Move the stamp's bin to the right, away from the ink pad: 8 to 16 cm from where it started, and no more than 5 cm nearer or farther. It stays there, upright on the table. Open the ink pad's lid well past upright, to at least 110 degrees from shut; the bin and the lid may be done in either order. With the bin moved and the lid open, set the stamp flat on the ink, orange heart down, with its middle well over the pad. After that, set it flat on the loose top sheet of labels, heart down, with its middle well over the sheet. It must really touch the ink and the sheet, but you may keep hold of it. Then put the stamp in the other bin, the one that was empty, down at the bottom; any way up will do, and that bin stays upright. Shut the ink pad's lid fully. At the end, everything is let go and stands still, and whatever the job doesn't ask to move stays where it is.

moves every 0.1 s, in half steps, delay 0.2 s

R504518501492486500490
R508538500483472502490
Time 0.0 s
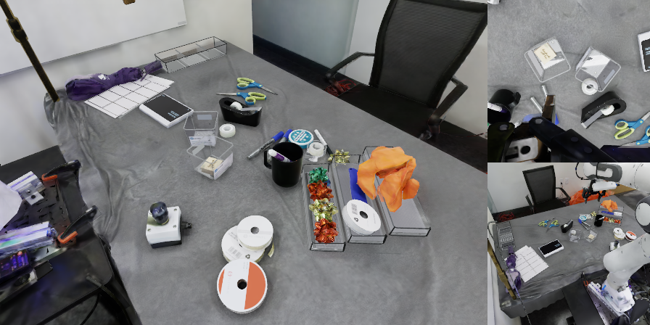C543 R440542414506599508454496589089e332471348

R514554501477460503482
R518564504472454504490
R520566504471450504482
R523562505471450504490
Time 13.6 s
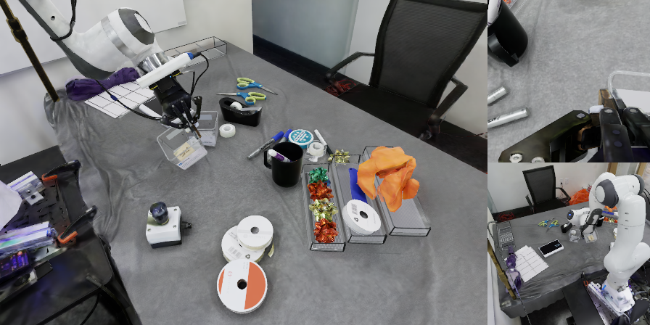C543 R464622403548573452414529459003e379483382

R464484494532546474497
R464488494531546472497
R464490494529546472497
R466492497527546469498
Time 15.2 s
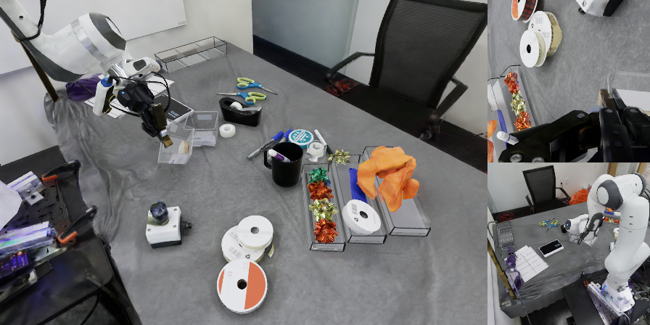C543 R446622395551562441454578543003e372480384

R488528497499530449498
R495524503499528449498
R501522506497526450498
R504520509497524450498
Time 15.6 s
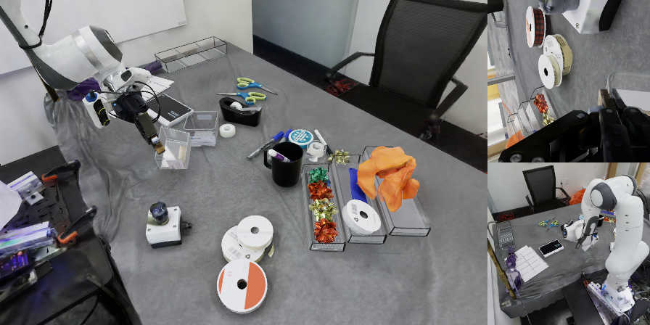C543 R442624392554552434477584548003e374484390

R506518511494522452497
R506516511494520454498
R506516511492520453498
R504516511490518453498
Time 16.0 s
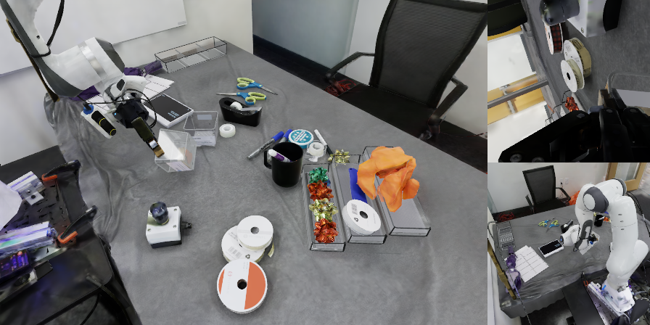C543 R442626392558538427503588548003e377491400

R504516509490518453498
R506516510490516455498
R507516508490516455497
R517514506491512465498
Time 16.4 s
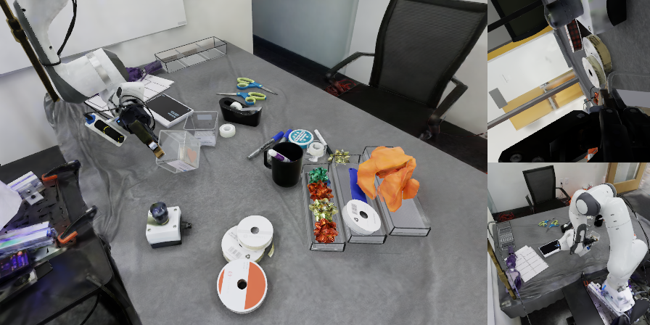C543 R441627392559525423522587545003e379498407

R526510504493508476497
R528506502495506485498
R528500502496506489498
R526498504498504489497
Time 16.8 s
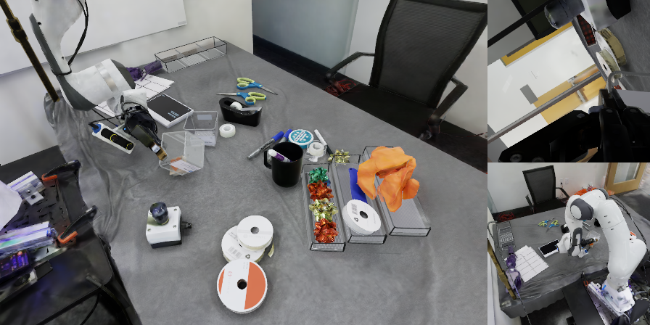C543 R444629392558514420535584541003e380505413

R524498503498504491498
R524500503497502493498
R524502503497502495498
R520504504497500495498
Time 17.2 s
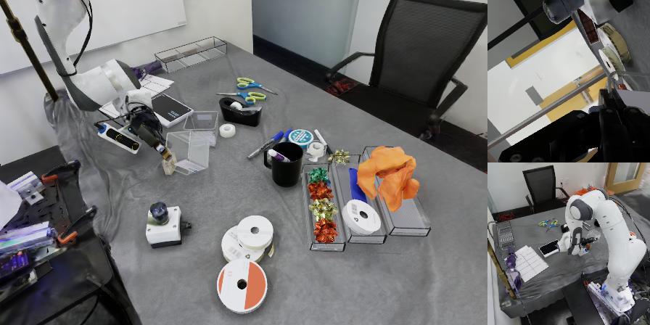C543 R447628392557514419538583540003e381506414

R515506505
R513506505
R511508505
R511506505
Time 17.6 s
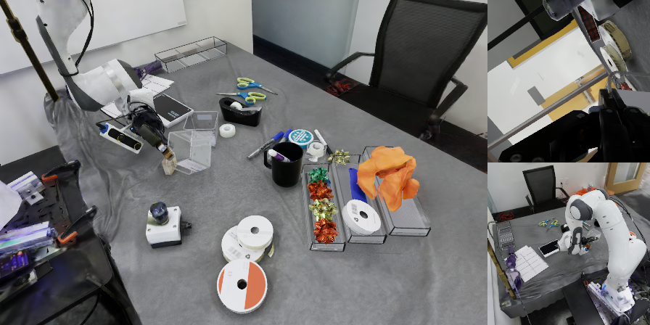C543 R447627391557513419538583540003e381507414

R509506504
R507504504
R503500503
hold
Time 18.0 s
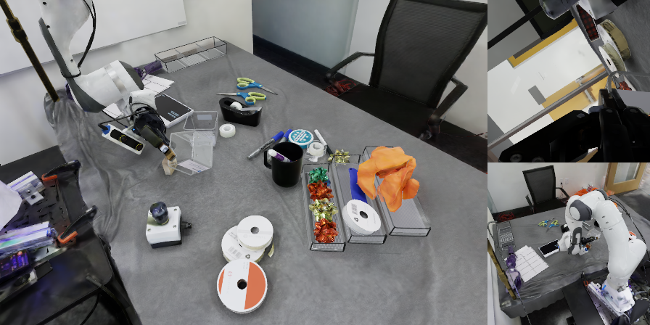C543 R449629392557512419539583540003e382508414

R500496502
R498496502
R498496502
R498496502
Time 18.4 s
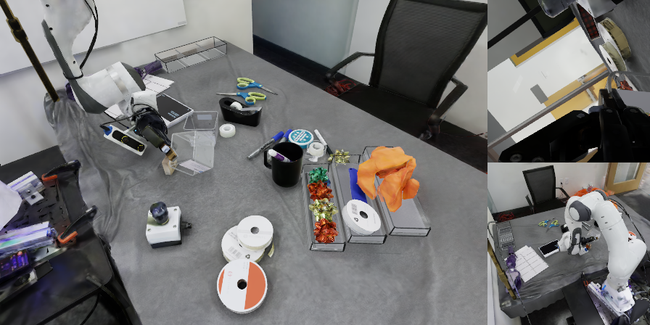C543 R449629392557511419539583539003e382509415

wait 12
R497500497
R497500497
hold
hold
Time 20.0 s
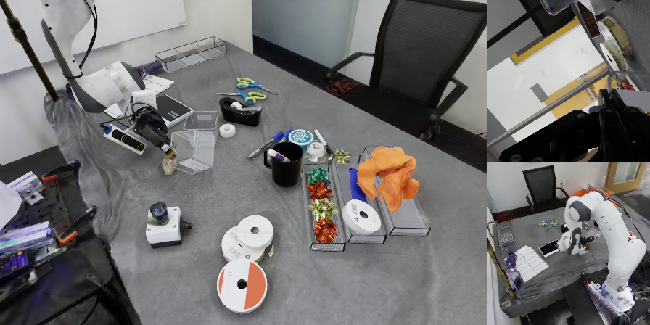C543 R449628392558511419539583539003e382509415

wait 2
R500480500505500515498
R500458500508498530498
R508450500510492545498
R517448496513490554498
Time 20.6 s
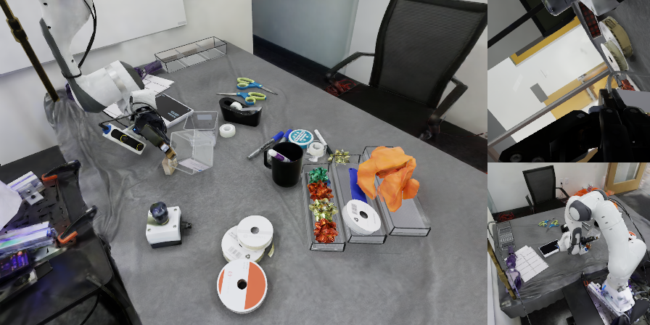C543 R449627392558512419538584539003e381507413

R529458490514486556497
R536468487512480556498
R539480488510476556498
R541486489506474555498
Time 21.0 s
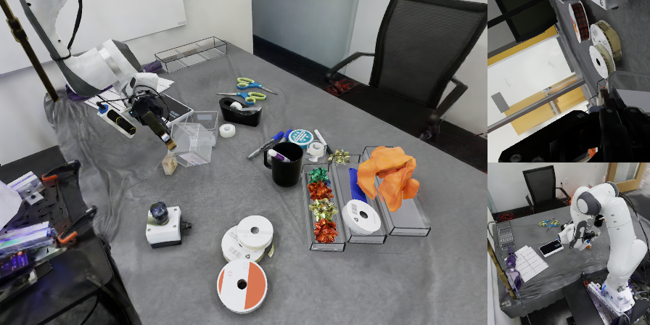C543 R451621393556529422516588545003e379494403

R543488491505472552498
R545490491503470552498
R548490494501468549498
R548492494499466549498
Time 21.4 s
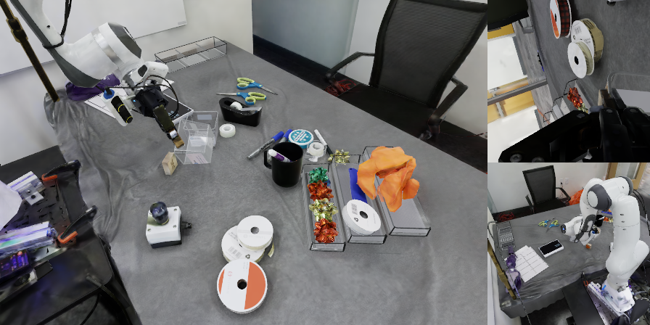C543 R457618391553549431485586549003e377485391

R550492495497464549498
R550494495496464546498
R548496494494462544498
R550498495492462543498
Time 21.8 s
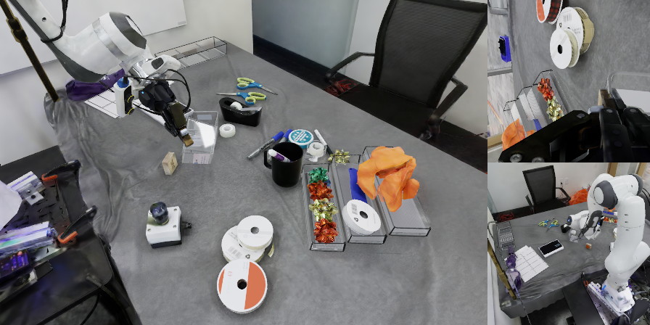C543 R463617390550561438458579544003e377482384

R550500497491462543498
R552502497489462541498
R553504499489460539498
R553508499487460538498
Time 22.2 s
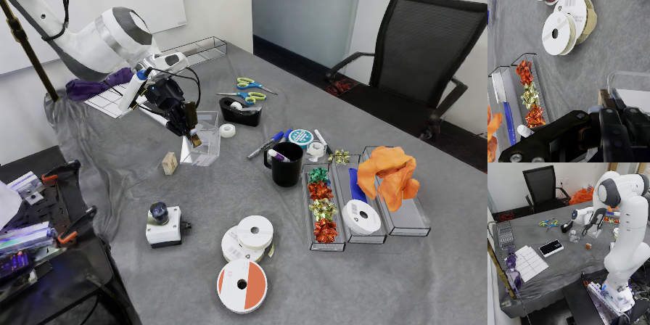C543 R468617389547568444436570531003e377481379

R553510499486458536498
R553514499486458536498
R553518499484458535498
R555524500482458535498
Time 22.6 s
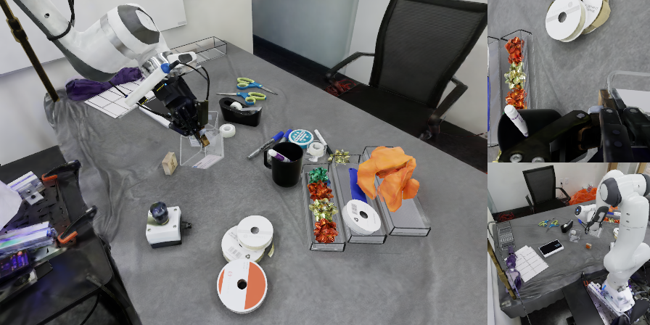C543 R473616388546572448422561514003e379481378

R555528500481458533498
R557530502481458533498
R557534502479458530498
R557536502477458530498
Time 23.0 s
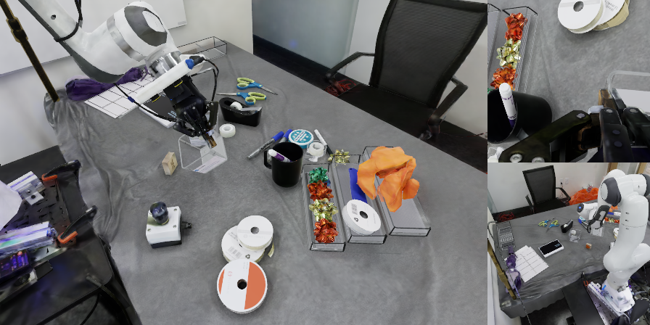C543 R477617388545574450412547492003e381482377

R557538502476458527498
R559540503476456527498
R559540503474456525498
R561540501474454525498
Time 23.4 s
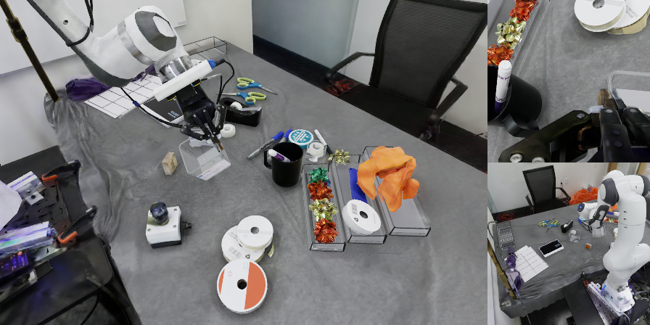C543 R482620387544574450411530467003e386485379

R559544501472454523498
R559548501471456520498
R557556500467456519498
R555560500466458517498
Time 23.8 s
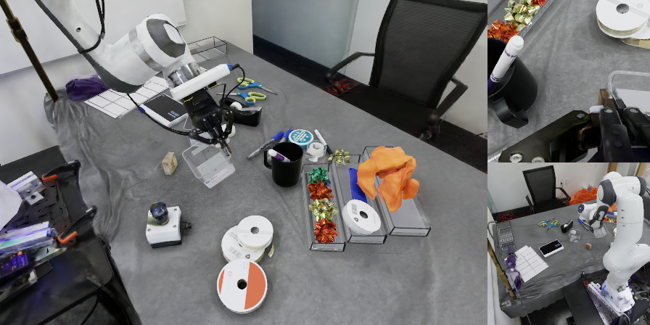C543 R486623386546573449416516448003e389488380

R552562497466462515498
R548556496467466511498
R544548497469472510498
R539534500476480505498
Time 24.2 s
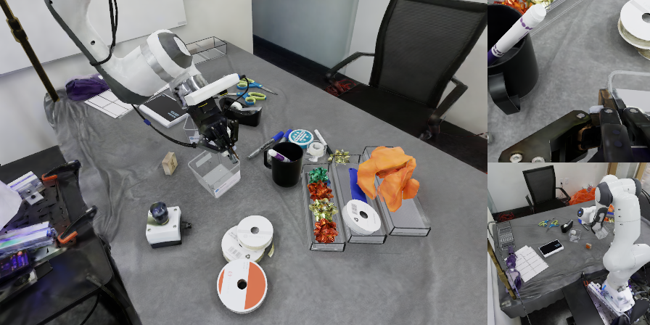C543 R491631386550569448428499430003e395494383

R534528503483484502498
R532526503485488501498
R529520500489490502498
R527522500492492500498
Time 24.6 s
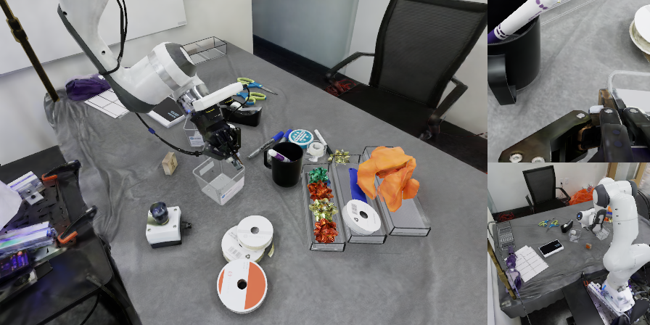C543 R492635386552566446434492425003e398498386

R525522499492494500498
R523524499494494501498
R522526501494496501498
R522522501494496499498
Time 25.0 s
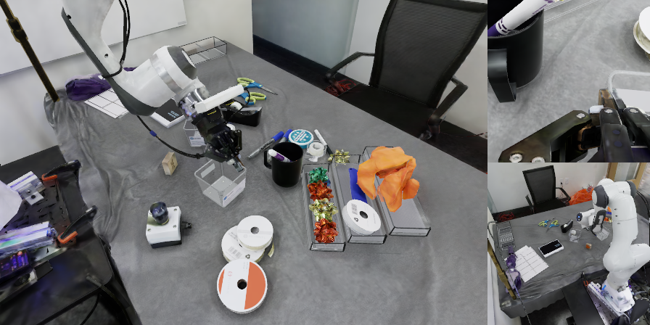C543 R493637386553566446435490425003e399499386

R522518501494496499498
R522516501494496499498
R522512501496496499498
R522512501496496499498
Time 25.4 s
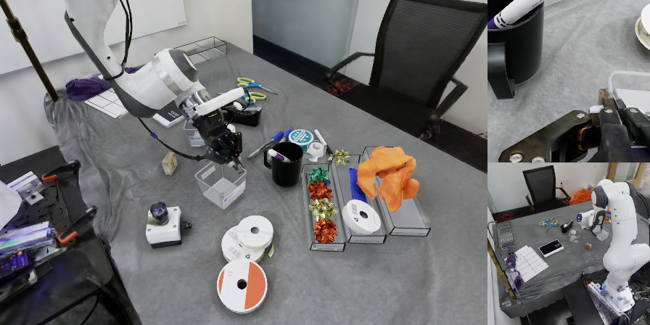C543 R493638386552565446435490425003e399500387

R522510501496496499498
R518512502
R512510501
R506506501
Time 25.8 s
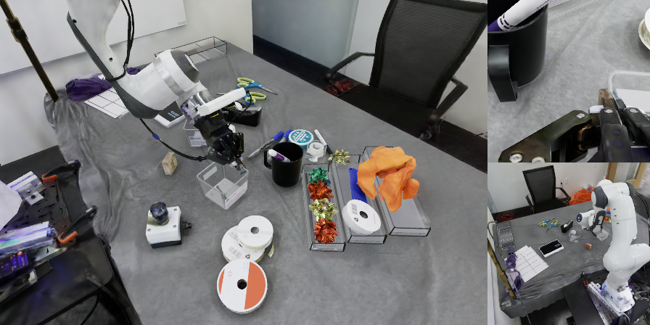C543 R495638386553565446436489424003e400501387

R500506500
R498506498
R498506498
R498506498
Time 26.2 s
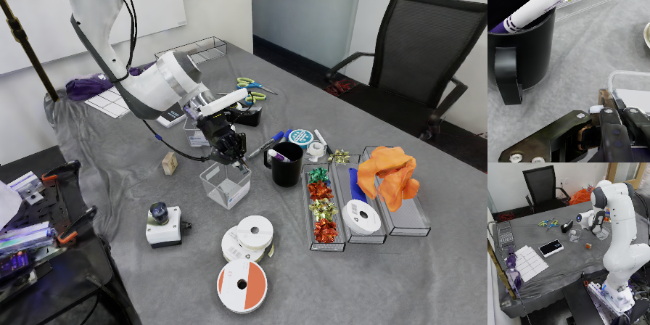C543 R496639386554564445436489424003e401502388

R498506498500500500524
R498506498500500500524
R498506498500500500523
R500500502500500500513
R501494504
